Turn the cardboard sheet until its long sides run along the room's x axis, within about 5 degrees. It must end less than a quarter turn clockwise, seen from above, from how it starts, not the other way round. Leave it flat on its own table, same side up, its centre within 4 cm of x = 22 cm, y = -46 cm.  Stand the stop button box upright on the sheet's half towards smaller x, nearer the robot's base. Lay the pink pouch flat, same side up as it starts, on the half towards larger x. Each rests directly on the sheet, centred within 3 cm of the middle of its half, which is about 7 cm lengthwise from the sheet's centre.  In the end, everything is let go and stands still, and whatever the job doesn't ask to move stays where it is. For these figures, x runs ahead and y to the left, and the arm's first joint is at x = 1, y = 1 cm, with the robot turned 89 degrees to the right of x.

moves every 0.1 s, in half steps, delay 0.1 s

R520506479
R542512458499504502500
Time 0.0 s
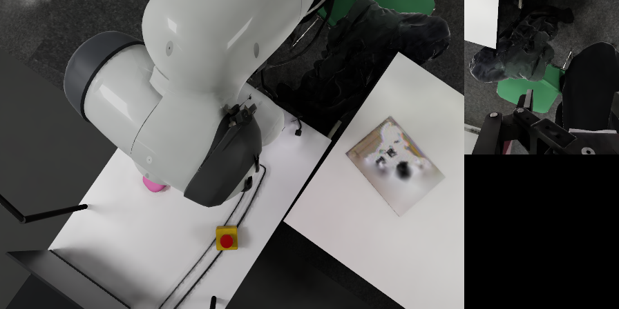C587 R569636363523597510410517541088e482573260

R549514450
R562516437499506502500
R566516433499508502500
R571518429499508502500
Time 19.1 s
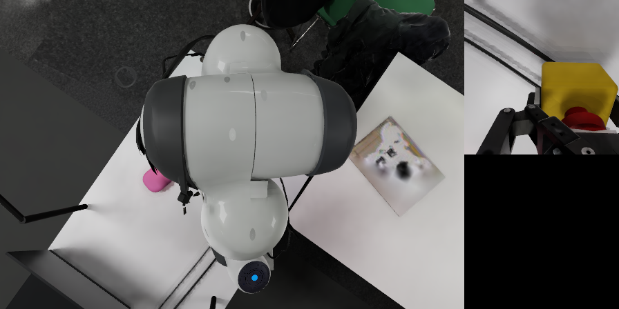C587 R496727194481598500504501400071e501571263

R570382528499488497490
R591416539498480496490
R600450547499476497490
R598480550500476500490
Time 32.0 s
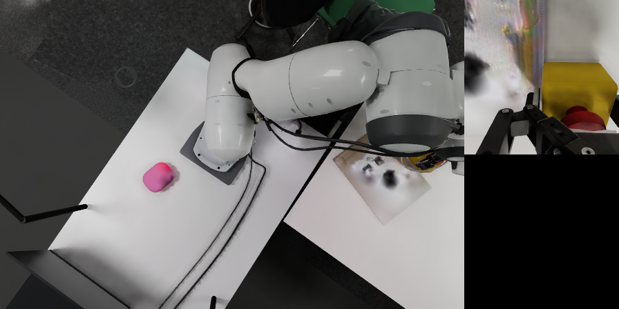C587 R667738260509598485581502558074e567605281

hold
hold
hold
R501500503
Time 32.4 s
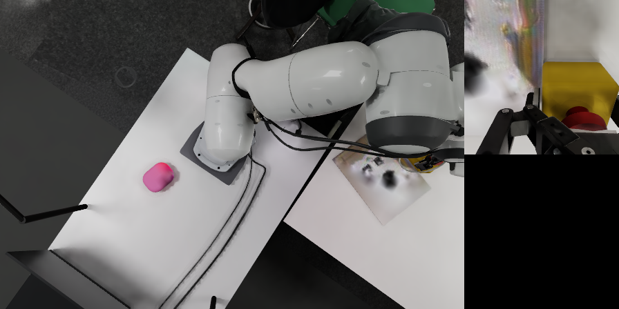C587 R667738259510598485582501558074e567605281

R500500504
R501500503
hold
hold
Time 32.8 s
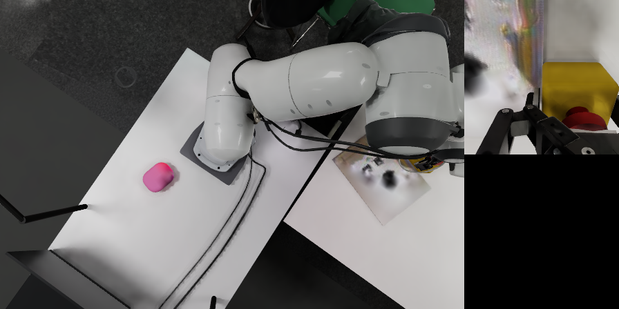C587 R667738259510598485582500558074e567605280

R501500503502500501460
R501500503502500501460
R501500503502500501460
R502500501502500501460
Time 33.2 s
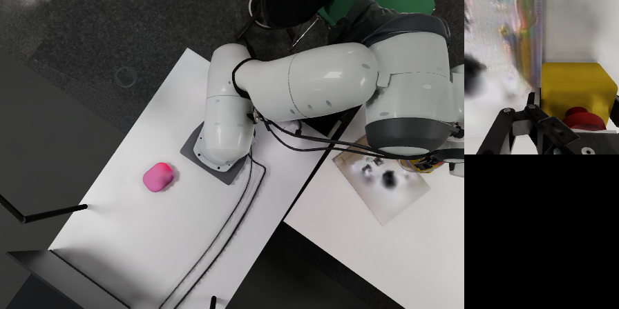C587 R667738259510598486582500557071e567605280

R502500501499500502460
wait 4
R504480505
R509460508
R504434512500492500490
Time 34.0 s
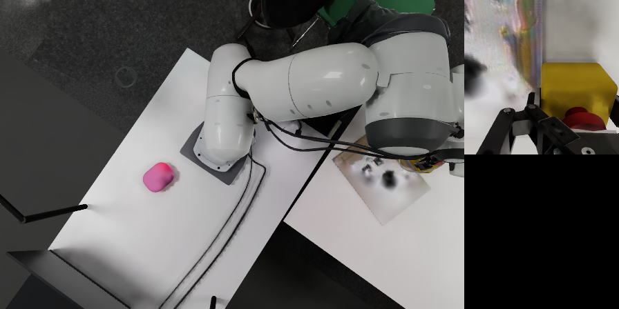C587 R666738260509599486582501557071e567604280

R498408515501486498490
R477414526501472498490
R455428536500462500490
R436454541500454500490
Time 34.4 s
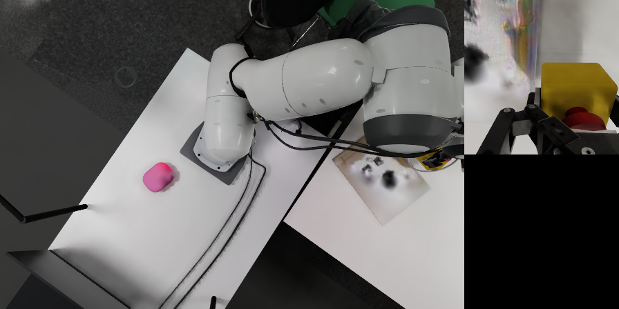C587 R667728264511599487575500566071e563599281

R428472541498450499490
R432482536498446496490
R436484532497444493490
R442484530498444492490
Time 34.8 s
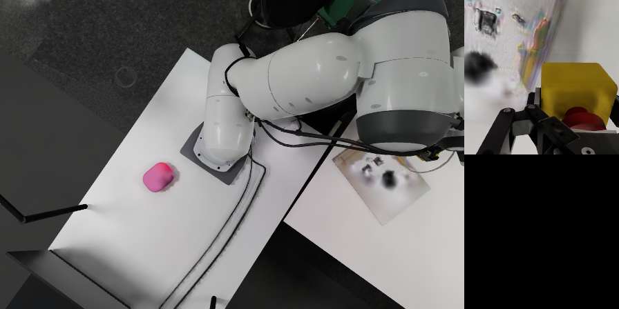C587 R657727271511599491556501583071e557592281

R445482530498444492490
R447480529498444492490
R447480529498444492490
R450478528498444492490
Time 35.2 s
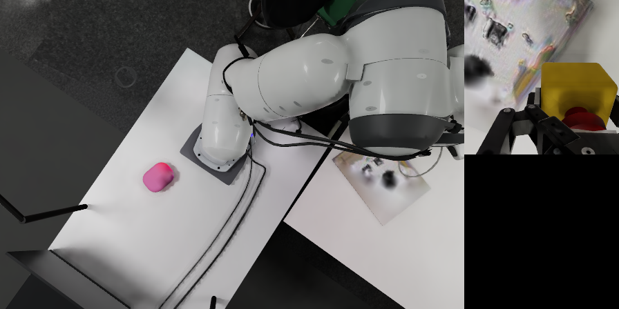C587 R649727277513599496532500595071e553588279

R450478528498444492490
R453478528498446492490
R453480528498446492490
R455480529497446489490
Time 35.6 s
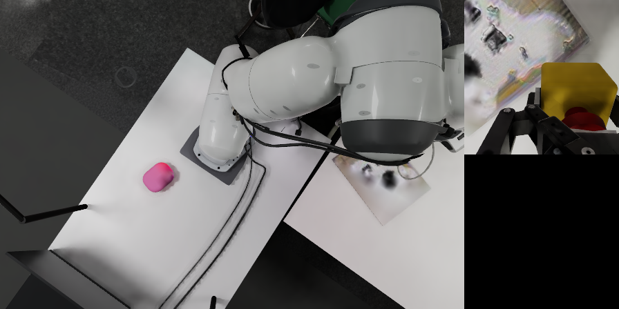C587 R641727283513599501505499600071e549585277

R455480529497444489490
R452480529497444489490
R452480529498444492490
R451480531499446490490
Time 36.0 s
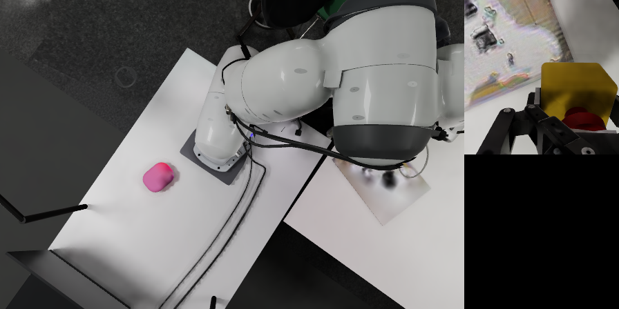C587 R633727289512599505477498597071e545582276

R451478531499446490490e458472507
R449484534497448489490e459474510
R446486540499448490490
R454504533499460490490
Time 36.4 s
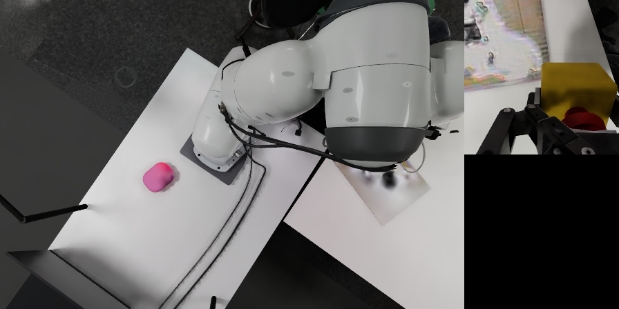C587 R625727296510599509451497587071e542581276

R469518521499474490490
R482526510499484490490
R493528508499488490490
R504522505499492490490
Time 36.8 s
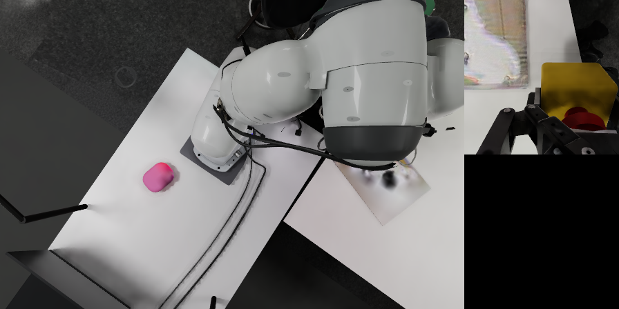C587 R618731299509599510442497581071e542580276

R511522505500494488490
R518520501500496488490
R519518500499498490490
R521518501499498490490
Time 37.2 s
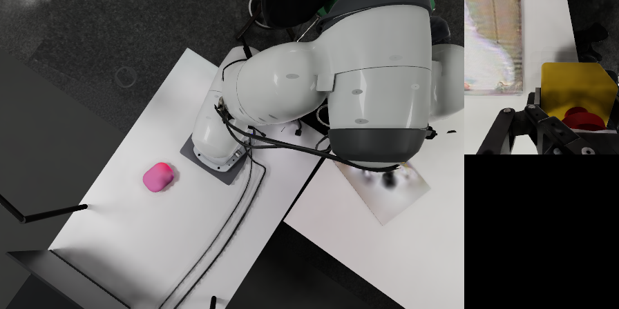C587 R617735299510599511440497580071e544582276

R521516504499500490490
R523516505499500490490
R523514505499500490490
R524508503501502491490
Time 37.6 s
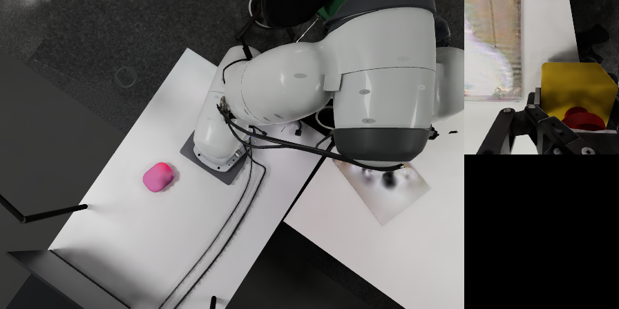C587 R616738299510599510439498579072e546583276

R526502504501502491490
R524502503501502491490
R524502503501502491490
R524502503500502493490
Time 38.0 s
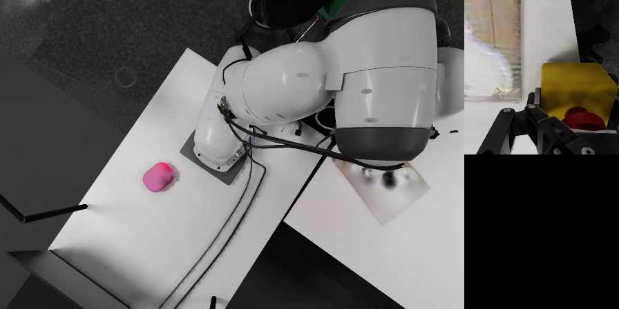C587 R617738299511599510439498579072e547584276

R521500504501502494490
R517500503
R511500502
R504500500498502499514
